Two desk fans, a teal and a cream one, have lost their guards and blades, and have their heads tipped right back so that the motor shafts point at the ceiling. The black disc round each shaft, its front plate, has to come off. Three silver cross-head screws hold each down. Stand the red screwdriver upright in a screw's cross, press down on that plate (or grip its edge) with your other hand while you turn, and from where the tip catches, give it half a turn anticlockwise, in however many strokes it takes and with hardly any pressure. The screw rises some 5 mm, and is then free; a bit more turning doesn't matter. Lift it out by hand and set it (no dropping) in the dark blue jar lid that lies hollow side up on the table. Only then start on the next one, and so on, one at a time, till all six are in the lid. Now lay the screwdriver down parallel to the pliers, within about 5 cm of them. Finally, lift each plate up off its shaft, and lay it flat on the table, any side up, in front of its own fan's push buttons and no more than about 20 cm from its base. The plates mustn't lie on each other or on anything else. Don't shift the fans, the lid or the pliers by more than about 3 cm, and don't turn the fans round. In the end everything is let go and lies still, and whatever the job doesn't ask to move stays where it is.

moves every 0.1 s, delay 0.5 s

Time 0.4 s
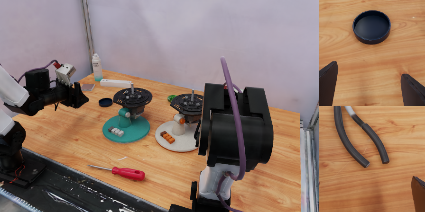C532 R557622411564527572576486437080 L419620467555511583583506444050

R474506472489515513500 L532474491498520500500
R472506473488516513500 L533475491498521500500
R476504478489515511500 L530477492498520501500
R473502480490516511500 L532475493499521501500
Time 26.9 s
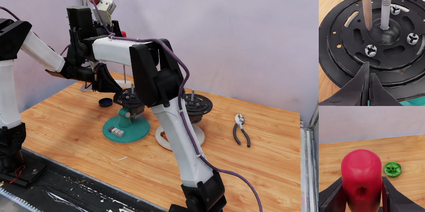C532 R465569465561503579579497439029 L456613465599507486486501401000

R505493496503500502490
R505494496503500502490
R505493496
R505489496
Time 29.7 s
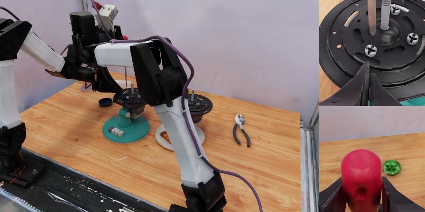C532 R466570463561502579579500439029 L456613465599507486486501401000

R499502501
hold
hold
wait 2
R500500501
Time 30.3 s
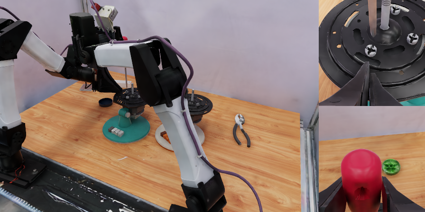C532 R466571464561503579579498439029 L456613465599507486486501401000

R501502502
R500502502
R499503501
R498504501
R499504501500501500490
R499505502
R499504502
R500503501
R500501501500500501490
hold
R500500500
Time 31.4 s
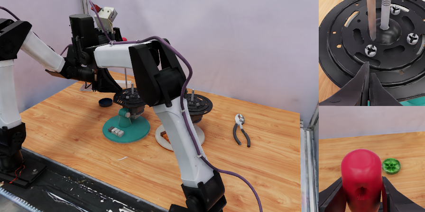C532 R465573464561503579579497439029 L456613465599507486486501401000

R499500500
R499500501
R499500501501501500490
R500501501
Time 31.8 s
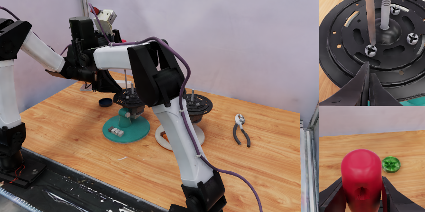C532 R465574464561503579579496439029 L456613465599507486486501401000

R499502501
R499502501
R499504502500500500490
R499506502
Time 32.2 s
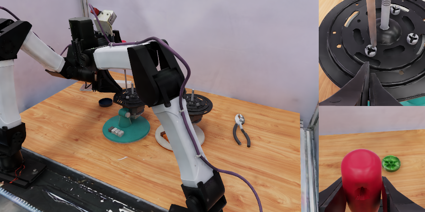C532 R465575464561503579579496439029 L456613465599507486486501401000

R499506502
R499506501
R499506501
R499506501
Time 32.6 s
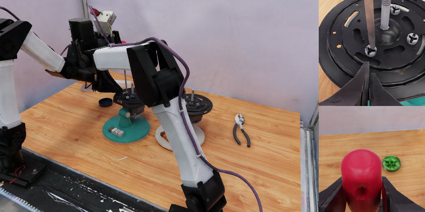C532 R465575465561503579579496439029 L456613465599507486486501401000

R499506501
R499505501
R500505501
R500505501
R500505501
R499504500
R500502500
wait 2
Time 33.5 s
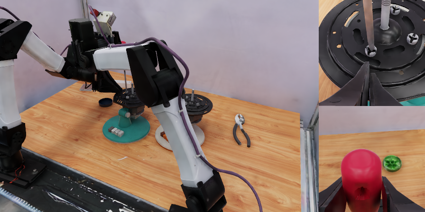C532 R464576465561503579579496439029 L456613465599507486486501401000

R499504500499498499490
R499506500498496499490
R499509500497491498490
R499512500496485498490
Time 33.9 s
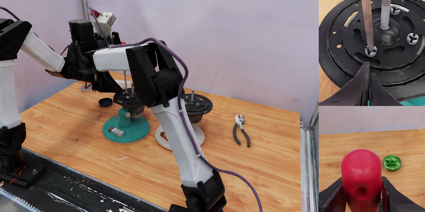C532 R464576465561503579579495439028 L456613465599507486486501401000

R497513500495477498490
R496513501495473498490
R495514501494471497490
R495515501493470496490
R494515501493469496490
R494516500493469496490
